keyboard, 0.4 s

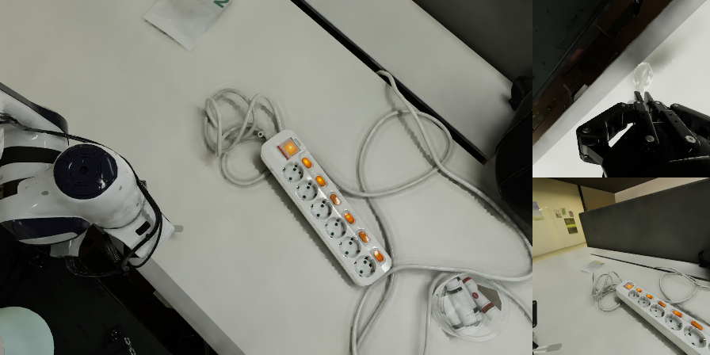R -213 986 173, 0 100 -2, 0 2 100, 9. Camera 1039, 0 97 26, 100 0 0

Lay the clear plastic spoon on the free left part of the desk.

> x9
